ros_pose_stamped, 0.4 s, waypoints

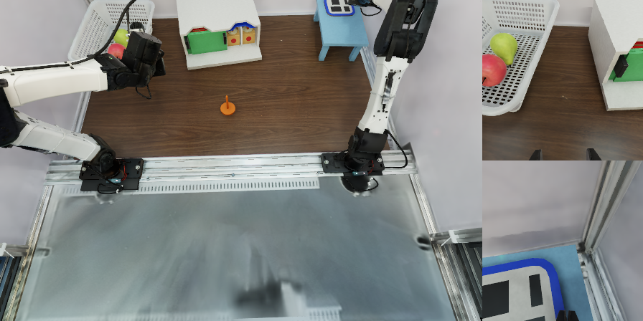R 636 -506 146, 78 -17 -61, -21 -98 0, 0. L 317 255 171, 85 12 -51, 13 -99 -2, 30. Camera -291 -23 746, 39 -1 -92, -3 -100 0
right_pose: {position: {x: 0.6365, y: -0.5062, z: 0.1457}, orientation: {x: 0.891, y: -0.094, z: 0.442, w: 0.048}}
right_gripper: {position: 0.0000}
left_pose: {position: {x: 0.3172, y: 0.2552, z: 0.1711}, orientation: {x: -0.867, y: -0.054, z: -0.493, w: 0.040}}
left_gripper: {position: 0.0299}

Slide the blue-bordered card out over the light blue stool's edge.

right_pose: {position: {x: 0.6435, y: -0.5142, z: 0.1277}, orientation: {x: 0.887, y: -0.082, z: 0.453, w: 0.042}}
left_pose: {position: {x: 0.3172, y: 0.2553, z: 0.1711}, orientation: {x: -0.867, y: -0.055, z: -0.494, w: 0.041}}
left_gripper: {position: 0.0304}
